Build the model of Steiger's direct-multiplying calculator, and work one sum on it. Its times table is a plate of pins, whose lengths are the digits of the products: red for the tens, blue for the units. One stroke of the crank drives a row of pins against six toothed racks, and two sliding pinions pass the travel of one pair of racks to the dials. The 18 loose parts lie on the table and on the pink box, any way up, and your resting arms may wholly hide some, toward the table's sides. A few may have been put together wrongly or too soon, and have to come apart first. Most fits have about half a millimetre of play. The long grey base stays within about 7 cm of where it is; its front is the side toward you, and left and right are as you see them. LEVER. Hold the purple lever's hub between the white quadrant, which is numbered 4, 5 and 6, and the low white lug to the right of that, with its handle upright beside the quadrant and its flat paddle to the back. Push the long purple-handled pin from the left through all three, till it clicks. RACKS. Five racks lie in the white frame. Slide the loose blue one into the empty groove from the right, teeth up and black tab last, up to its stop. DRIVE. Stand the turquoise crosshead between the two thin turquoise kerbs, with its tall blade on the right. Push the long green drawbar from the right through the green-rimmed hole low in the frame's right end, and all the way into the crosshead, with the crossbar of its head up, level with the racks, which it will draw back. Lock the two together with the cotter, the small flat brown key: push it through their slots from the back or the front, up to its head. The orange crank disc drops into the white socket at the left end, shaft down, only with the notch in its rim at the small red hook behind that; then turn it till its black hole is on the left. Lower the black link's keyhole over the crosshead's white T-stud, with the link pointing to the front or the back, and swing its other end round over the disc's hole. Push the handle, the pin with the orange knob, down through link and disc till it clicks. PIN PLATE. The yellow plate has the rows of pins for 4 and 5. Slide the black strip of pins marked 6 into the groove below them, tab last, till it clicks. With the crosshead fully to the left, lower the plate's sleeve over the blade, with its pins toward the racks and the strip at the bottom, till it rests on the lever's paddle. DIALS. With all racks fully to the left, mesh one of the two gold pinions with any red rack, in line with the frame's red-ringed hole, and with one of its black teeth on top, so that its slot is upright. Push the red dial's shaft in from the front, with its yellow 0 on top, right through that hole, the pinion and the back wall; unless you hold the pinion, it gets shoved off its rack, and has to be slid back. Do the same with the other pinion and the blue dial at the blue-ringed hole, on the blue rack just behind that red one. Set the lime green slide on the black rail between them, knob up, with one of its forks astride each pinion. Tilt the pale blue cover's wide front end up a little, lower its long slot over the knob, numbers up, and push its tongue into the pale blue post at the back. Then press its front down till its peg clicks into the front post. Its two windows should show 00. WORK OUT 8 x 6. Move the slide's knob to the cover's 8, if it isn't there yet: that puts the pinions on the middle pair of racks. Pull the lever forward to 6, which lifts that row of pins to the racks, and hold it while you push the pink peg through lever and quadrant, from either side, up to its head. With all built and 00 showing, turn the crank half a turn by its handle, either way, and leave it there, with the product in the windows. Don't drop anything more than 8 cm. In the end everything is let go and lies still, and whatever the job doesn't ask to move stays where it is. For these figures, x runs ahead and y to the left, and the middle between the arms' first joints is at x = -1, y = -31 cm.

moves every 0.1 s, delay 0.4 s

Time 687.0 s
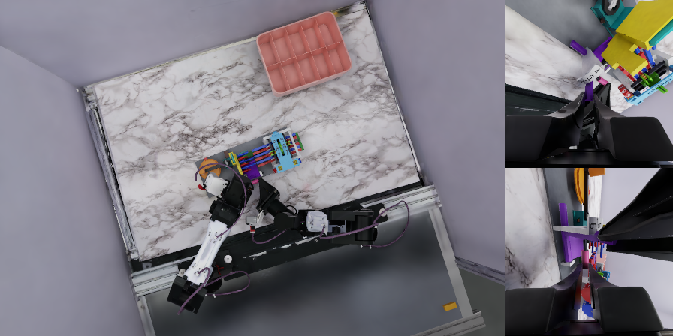C586 R505848261425528560486405526012 L494839252507595532541468586014

R490497494498496502490
R490497494498496502490
R490497494498496502490
R490497494498496502490
R490497494498496502490
R490497494498496502490
R493496496498496503490
R496495498499496504490
R502497501499496503490
R507499504499496503490
R508498502499496503490
R509497500499496502490
R509496501
R508495503
R508495503
R508494504
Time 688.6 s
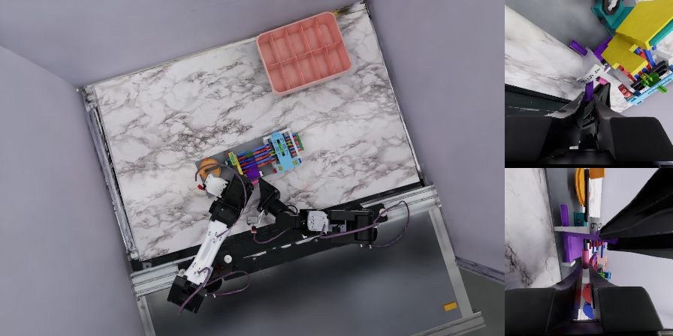C586 R505848260423527558487405527012 L494839252507595532541468586014

R508495504
R508495504
R507494505
R506495507501503501490
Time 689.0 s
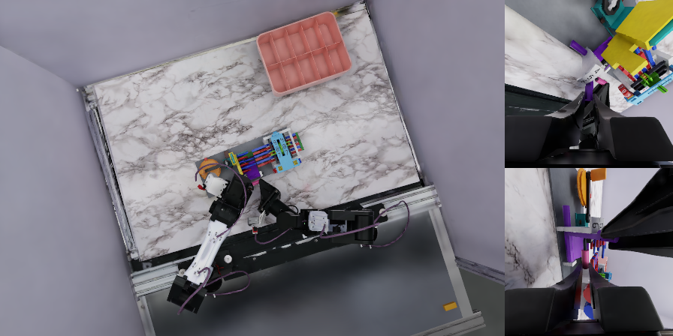C586 R505848260422528556486405527012 L494839252507595532541468586014

R505497508502504500490
R505499507502504500490
R505501506501504499490
R505502505501504499490
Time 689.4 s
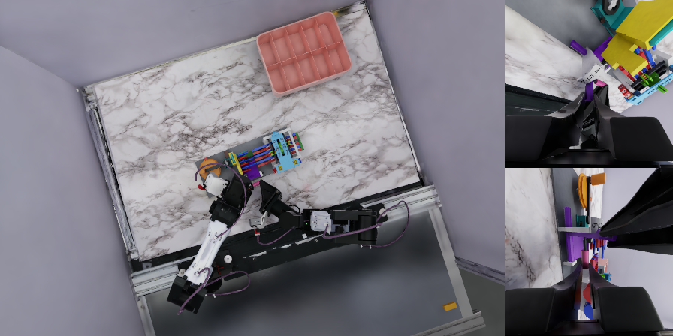C586 R506847259420527553486405528013 L494839252507595532541468586014

R504503504501503499490
R504502503501503499490
R504503503500503498490
R504504502
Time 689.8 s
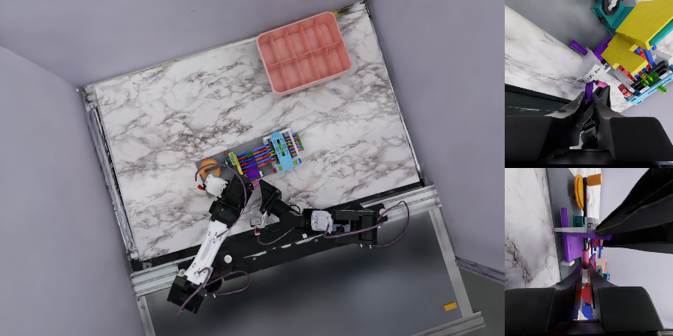C586 R505846259420526553487405527013 L494839252507595532541468586014

R503504502
R502504501
R501504500
R500503499
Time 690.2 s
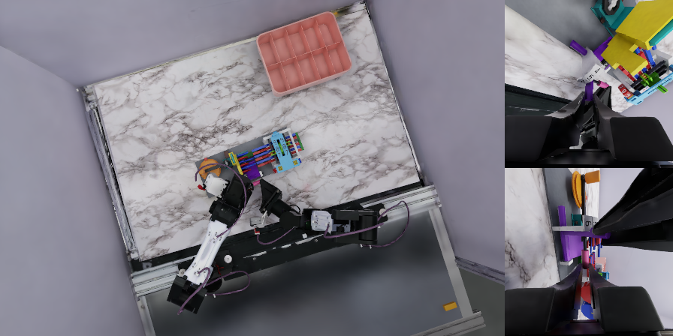C586 R506846260421525555488404527013 L494839252507595532541468586014

R500502499
hold
hold
hold
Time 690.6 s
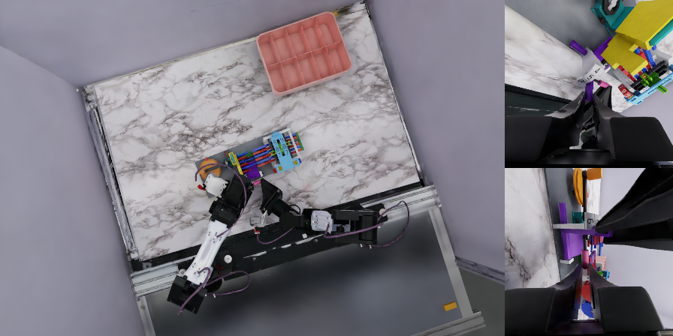C586 R507847260422527556486405527013 L494839252507595532541468586014

R499498500
R499498500
R498498500
R498498500
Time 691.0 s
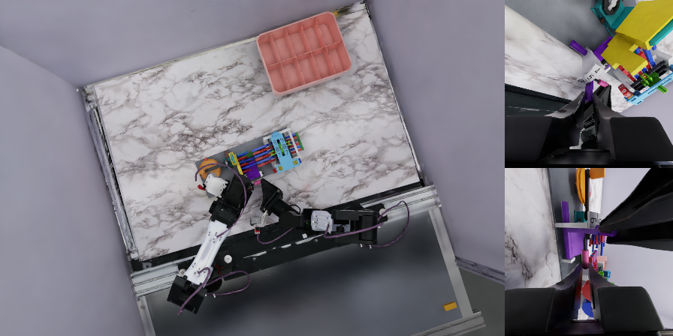C586 R507847260422528556486405527013 L494839252507595532541468586014

R499498500
R499498500
R498498499
R498498499
R499498499
R499498500
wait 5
R499499499
R499499499
R499499499
hold
hold
R500499500
R501499499
R500499499
R498500498
R496501497
R494502497
R494503495
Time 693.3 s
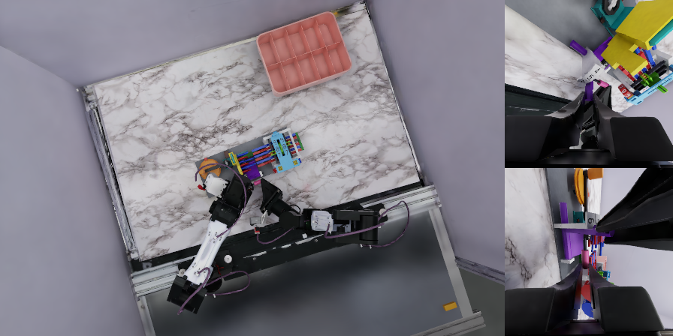C586 R507846260422527556487405528013 L494839252507594532541468586014

R495505494
R497508495
R498509497499499497490
R500510497
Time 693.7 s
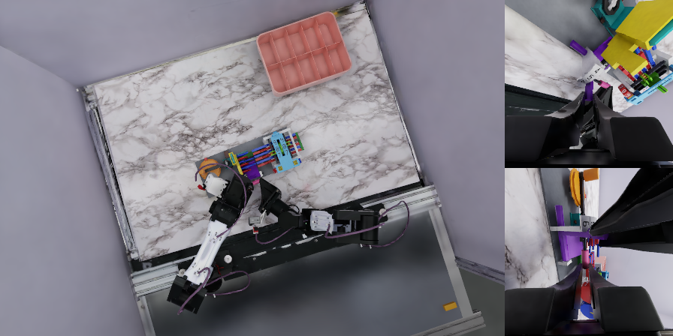C586 R505845260421525556489405528013 L494839252507594532541468586014

R500511497499499497490
R500511496500499497490
R500511495500499497490
R500511494500499497490
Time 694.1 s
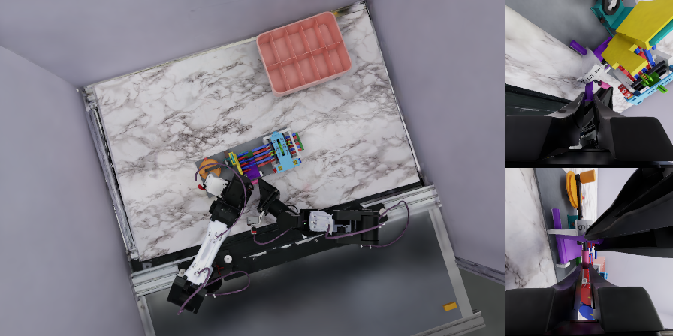C586 R504844260422525557490404528013 L494839252507594532541468586014

R500510494500499497490
R500508493500498497490
R499507494500498497490
R499507495500498497490
R499507496500498497490
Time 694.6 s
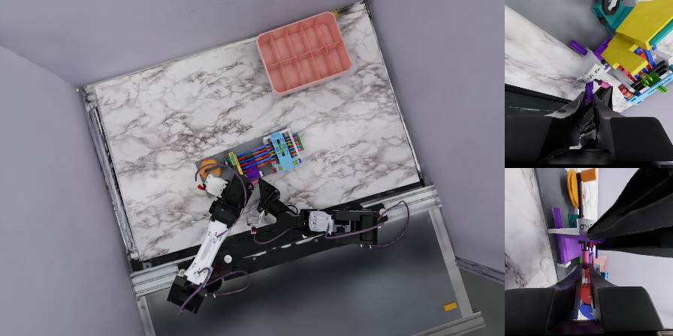C586 R504845260422525558490405528013 L494839252507594532541468586014

R499507497500498498490
R498507497500498498490
R498508496500498498490
R498508494500497497490
R498508494500497497490
R498508494500498498490
R499508495500498497490
R499508495500498497490
R498508495500498498490
R499508495500498497490
R499508495500498498490
R499506495500497498490
R499505495499497498490
R499505495499497498490
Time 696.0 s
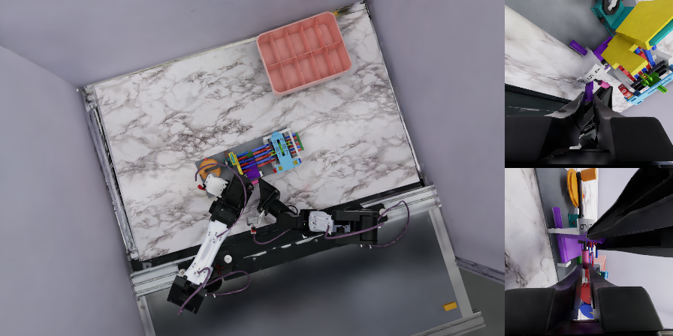C586 R505845260423525558490404528012 L494839252507594532541468586014

R499505495499497498490
R499505496499497498490
R499505496499497498490
R499505496499497498490
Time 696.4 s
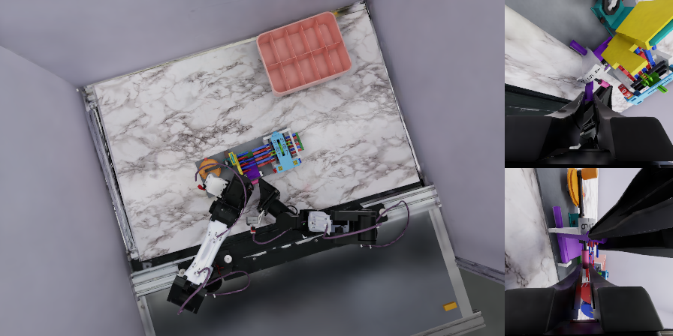C586 R505845260423525559490404528012 L494839252507595532541468586014

R499505496499497498490
R499505496499497498490
R499504496499498498490
R499504496499498498490
R499504496499498498490
R500504496500498498490
R500504497500498498490
R500504497
R500504497
R500504497
R500504497
R500503497
R500503498
R500503498
R500503498
R500503498
R500503498
R500503498
R500503498
R500503498
R500503498
R497503498
R495503497
R493503496
R490503495
R490503496
R491502496
R493500497
R494500498
R494499498
R494499498
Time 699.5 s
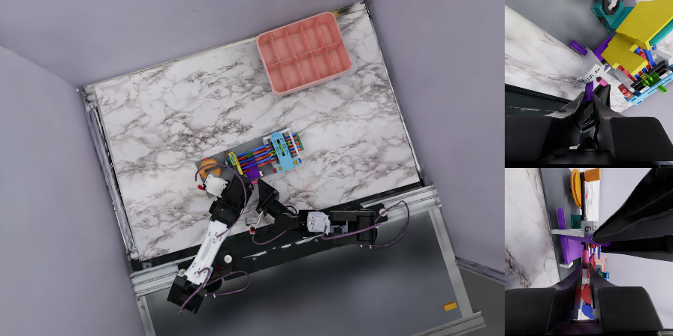C586 R504846260423526558488405528012 L494839252507595532541468586014

R494499499
R494499499
R494499499
R494499499
R494499499
R494499499
R494499499
R494499499
R494499499
R494499499
R494499499
R494499499
R497498501
R500498503
R504498504
R509498506
R511498507
R511496508
R507487513501505505490
R504473521503511511490
R504467526505514513490
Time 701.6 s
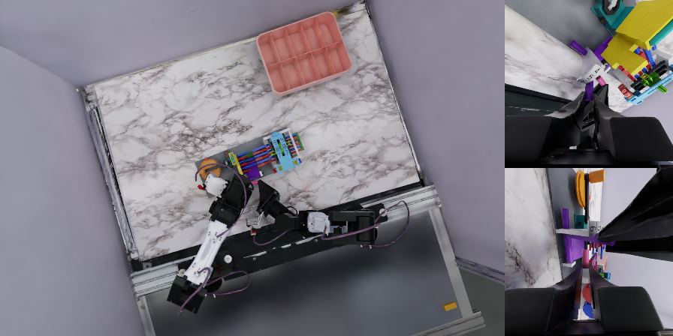C586 R505849258422530556484405528012 L494839252507595532541468586014

R505465528505515514490
R505465529506516514490
R506465530506517514490
R506466529506516513490
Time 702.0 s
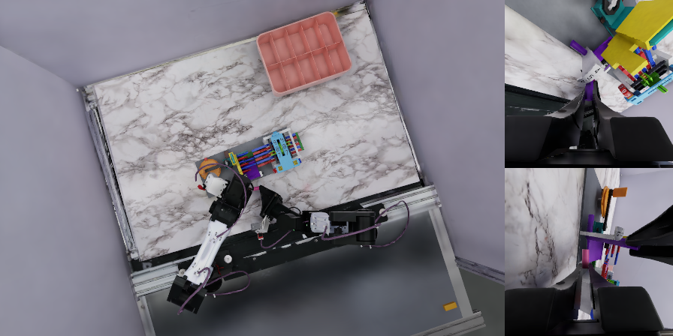C586 R506855253420539545472409530012 L494839252507595532541468586014

R505468526505515513490
R505473522505514511490
R504481516504511508490
R504487510503508505490
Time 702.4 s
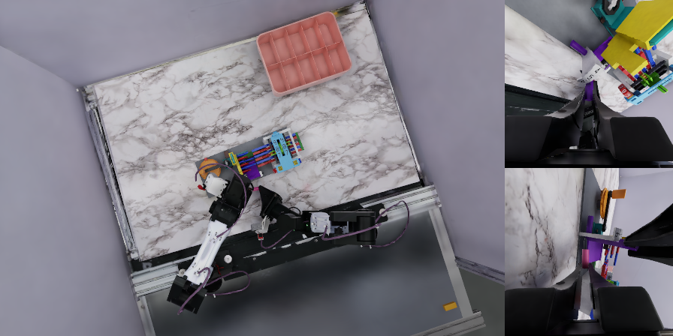C586 R506854254419538545474408530012 L494839252507595532541468586014

R503492507502506503490
R501495504501504501490
R500497503
hold
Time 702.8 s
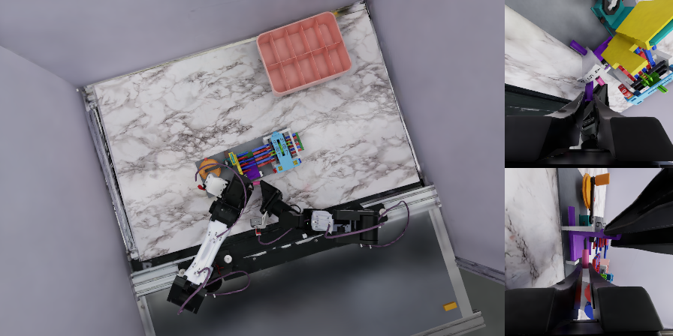C586 R506849259420530553484406529012 L494839252507595532541468586014

hold
R499502499
R500503498
R500503499
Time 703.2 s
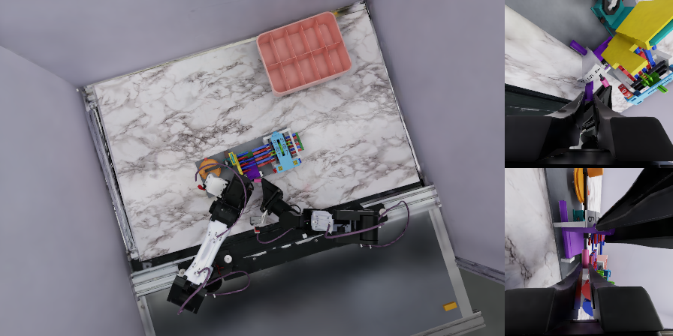C586 R507847260422527557487405528012 L494839252507595532541468586014

R500503499
R500503499
R499502499
hold
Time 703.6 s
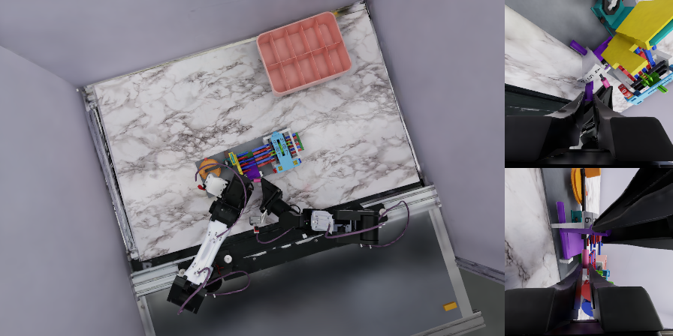C586 R507846260422527557488405528012 L494839252507595532541468586014

hold
hold
R498500497500496502490
R497499496499493503490
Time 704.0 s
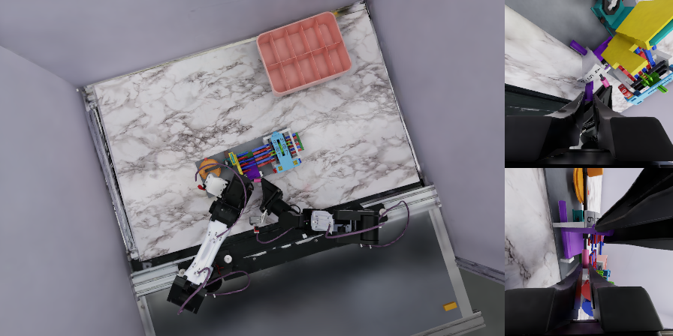C586 R507847260423528557487405528012 L494839252507595532541468586014

R497498496499491503490
R499499496500490503490
R503500497500491502490
R504500496500490502490
R504499495500490503490
R503498495500490503490
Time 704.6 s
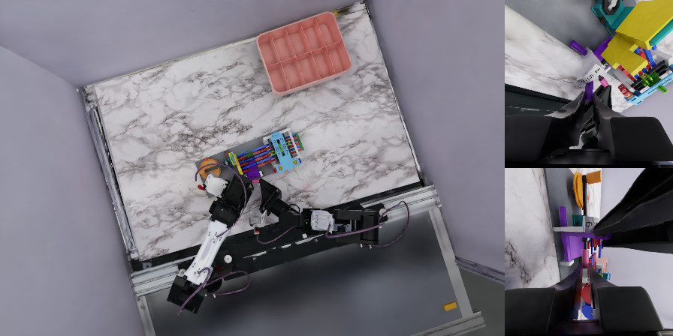C586 R505846260420527553487405529012 L494839252507595532541468586014

R503498495501490503490
R503498494501490503490
R503498495501490503490
R503498494500490503490
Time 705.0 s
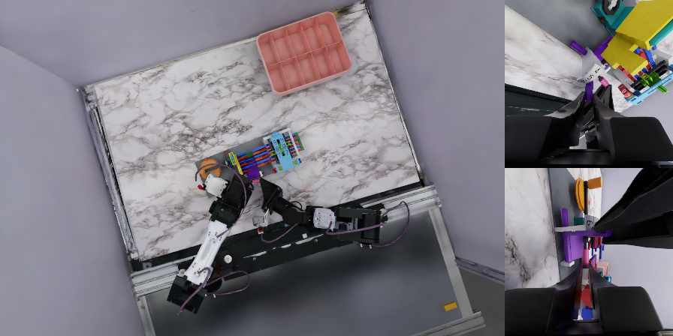C586 R506847260416527547487405530012 L494839252507595532541468586014

R503497494500490504490
R504497494500490504490
R504498494501490503490
R504498495501490503490
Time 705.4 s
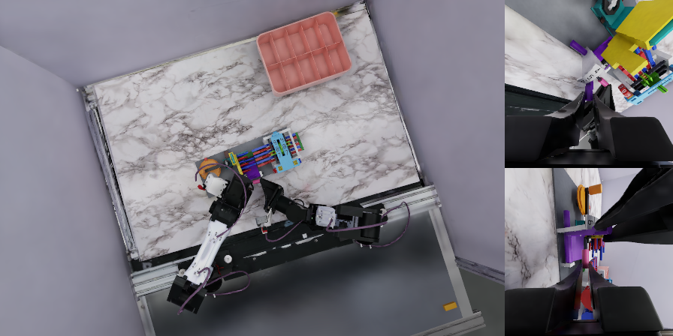C586 R506847260413526541486405529012 L494839252507595532541468586014

R505499496501492502490
R506500497501494502490
R506500496501495501490
R505500495501496501490
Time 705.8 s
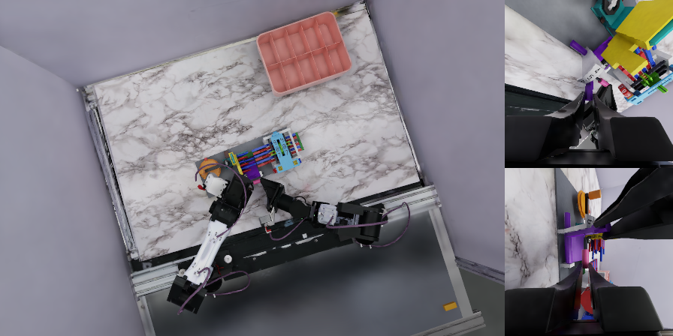C586 R506847260409524535486406530012 L494839252507595532541468586014

R504500495501497501490
R504500496501497501490
R505500496
R505500496
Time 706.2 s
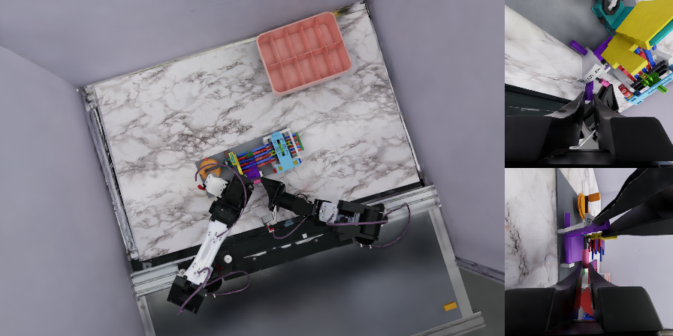C586 R507847260408524531486406530012 L494839252507595532541468586014

R504501497
R502499498
hold
hold
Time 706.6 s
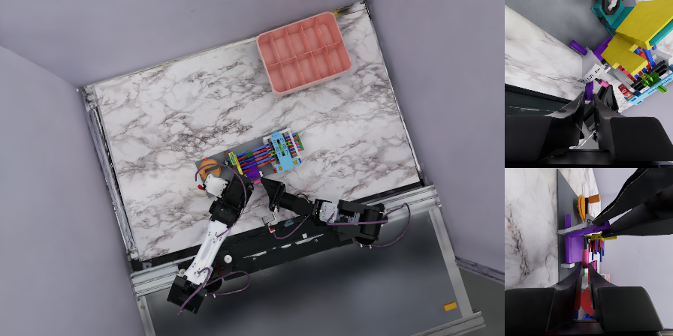C586 R508847260407523529486406530012 L494839252507595532541468586014

hold
hold
R500502501
R500502501
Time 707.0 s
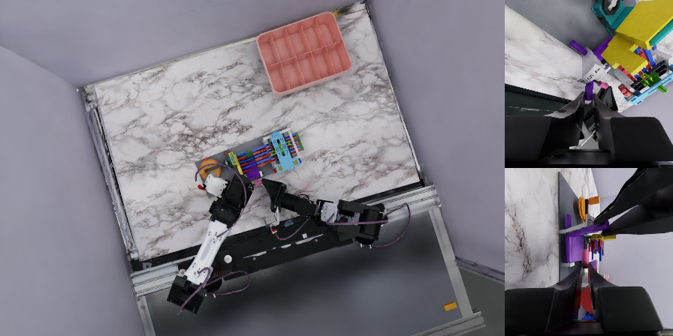C586 R508846259407522528486405529012 L494839252507595532541468586014

R500502501
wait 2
R498502498
R497502497
R496502497
R495502498
R495502498
R495502498
R495502498
R495502498
R495502499
R497501500
R499501501
R501502501
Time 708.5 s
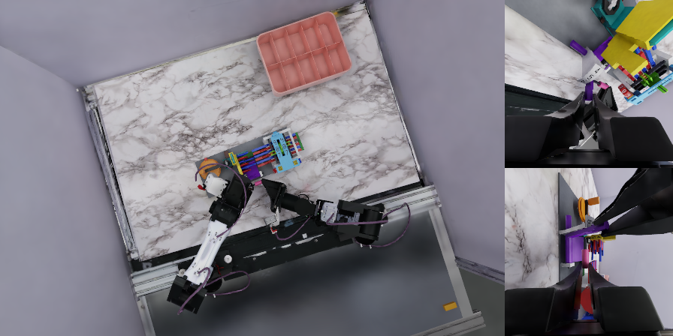C586 R508846259407522528486405528013 L494839252507595532541468586014

hold
hold
hold
R499500499
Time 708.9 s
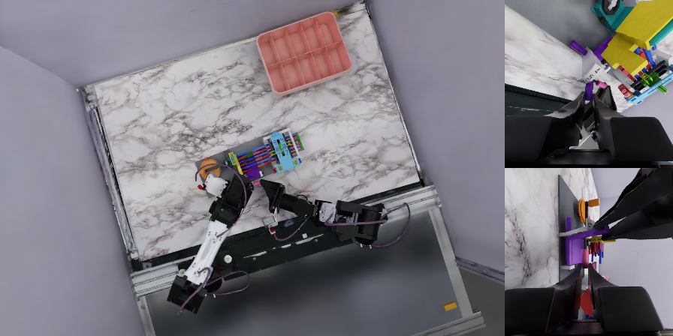C586 R506846258407522528486405528013 L494839252507595532541468586014

R497500499
R496500498
R495500498
R495500498
R495500498
R496500498
R498500498
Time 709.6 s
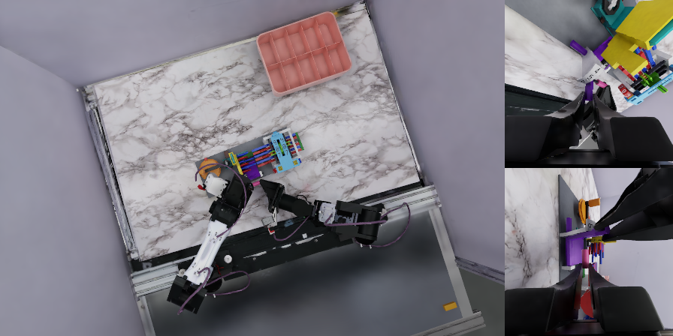C586 R506846258407522529486405529013 L494839252507595532541468586014

R498500498
R499500498
R499500498
hold
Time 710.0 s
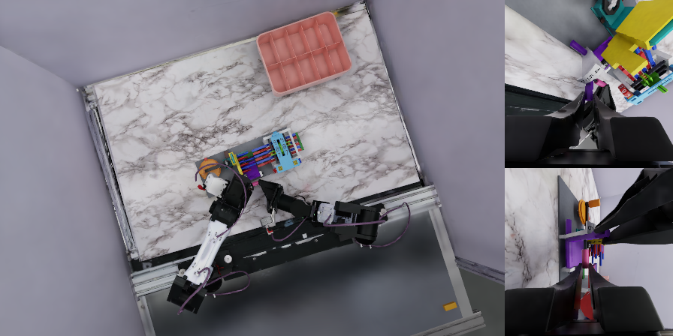C586 R505846258407522530486405529013 L494839252507595532541468586014

R499500498
hold
R499499500
R500499501
R500499501500498501490
R500499500
R498498499
R497498498
R495498498
R494498497
R495498497
R497498498
R499498498
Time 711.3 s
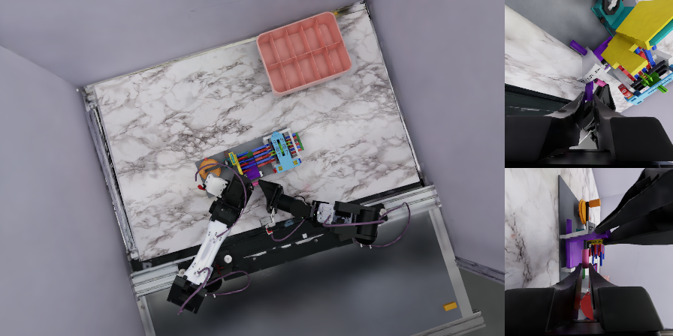C586 R504847258407523530486405529013 L494839252507595532541468586014

R499498498
R499498498
R499498498
R499498498
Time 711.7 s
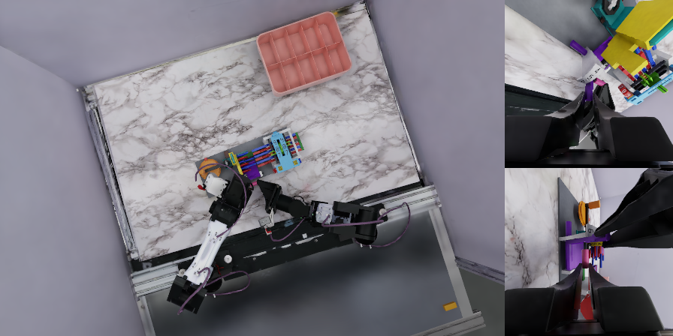C586 R504847258407522529486405529012 L494839252507595532541468586014

R499498499
R499498498
R499498498
R499498499
R499498499
R499499499
R498499498
R498499497
R497499497
R496499497
R495499497
R494499496
R493499496
R493499496
R494499496
R495499497
R496499497
R497498497
R497499497
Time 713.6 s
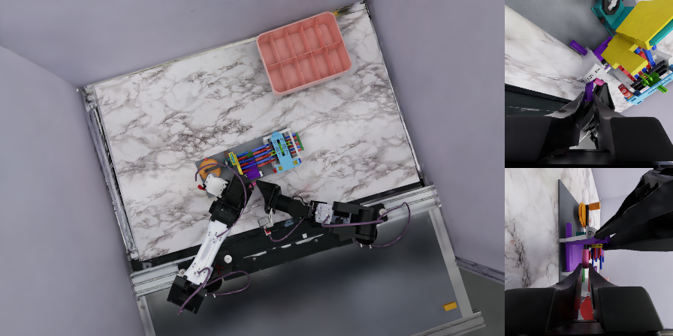C586 R502847257407523529486405529012 L494839252507595532541468586014

R497499497
R498499498
R499499498
hold
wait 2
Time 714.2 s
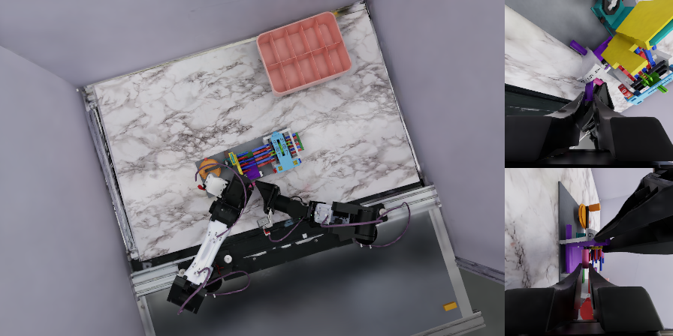C586 R502847257407523529486405528012 L494839252507595532541468586014

R499499499
R498499498
R496499498
R495499497
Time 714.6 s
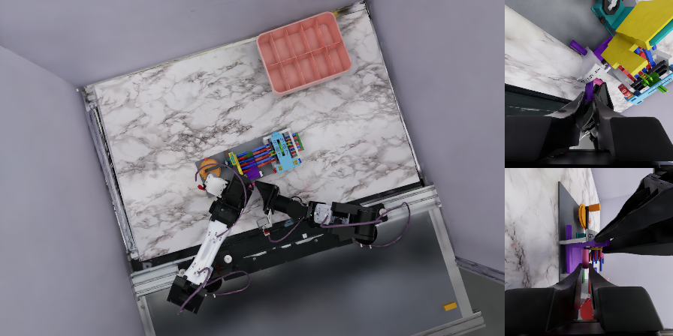C586 R502847257407522529486405528012 L494839252507595532541468586014

R495499497
R495498497
R496498498
R496499498
R496499498
R496498498
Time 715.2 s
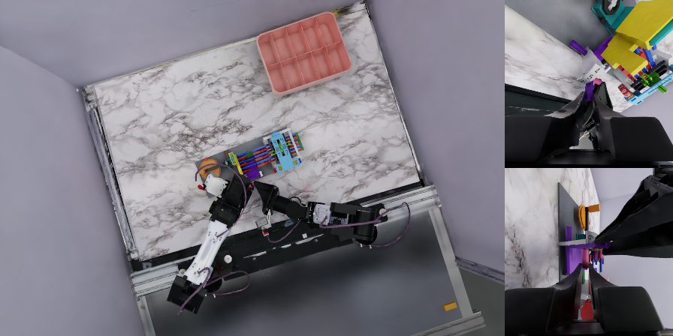C586 R501847257407522530486405528012 L494839252507595532541468586014

R497499498
R497499498
R497499498
R497499498
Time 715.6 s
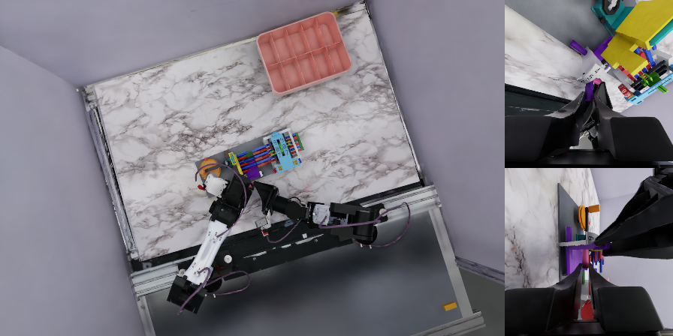C586 R501847257407522530487405529012 L494839252507595532541468586014

R497499498
R498499499
R498499499
R498499499
R498499499
R498499499
R499499499500499500504 L500500500500500500514
R501500499 L500500500500500500510
R501500499500500500514 L500500500500500500509
R501500499500500500511
R501500500500500500509
R510504512500506498500
R514506520501509497500
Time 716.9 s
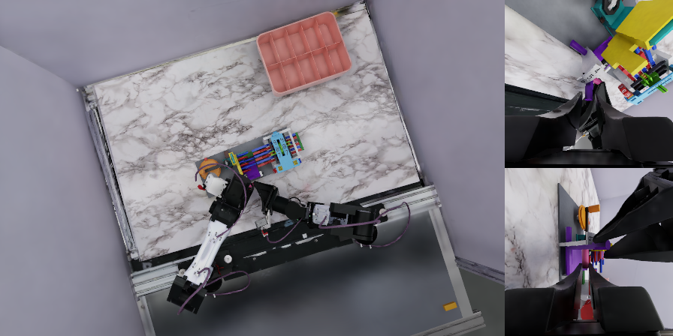C586 R500847256407522529487405528014 L494838252507594532541468586024

R514506519501509497500
R513506516501508497500 L500495499
R512506512500507497500 L500491498
R513505506500504498500 L499482497
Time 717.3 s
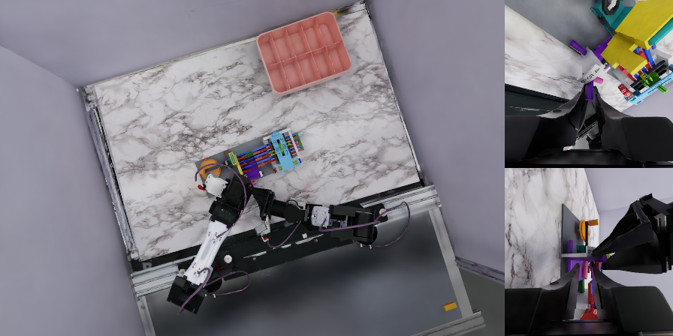C586 R497845251404520521486405528024 L494838252507594532541468586023

R512501501 L500475497
R509499499 L500475497
R509495497 L500481496
R509494496 L499489496
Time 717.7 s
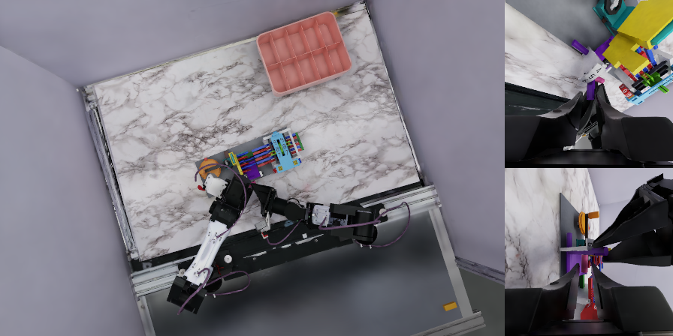C586 R499846254406521527486405528024 L494838251506595531541469586023

R511495495 L500492496
R510494496 L500493498
R507495496 L501493499
R506496495 L501494500
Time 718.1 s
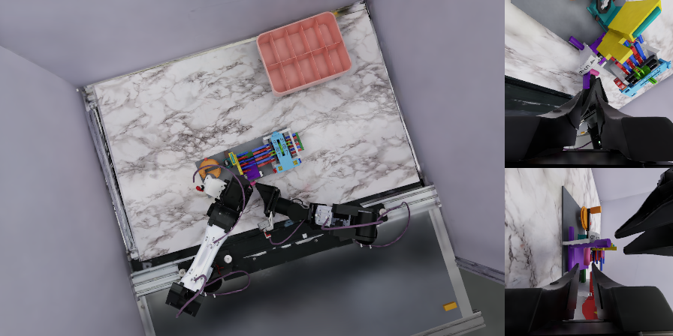C586 R503847255407523528485405529024 L493831251507594533541467585023

R506497494 L501496500
R507497493 L502496501
R504497493 L502496501
R501498494 L502496501
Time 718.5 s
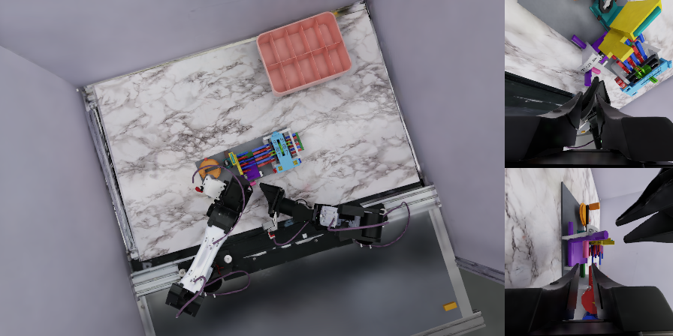C586 R506845255407522529486405529024 L493830250506595532541469586023

R499500494 L502496501
R499501494 L502498501
R499501494
R499501494
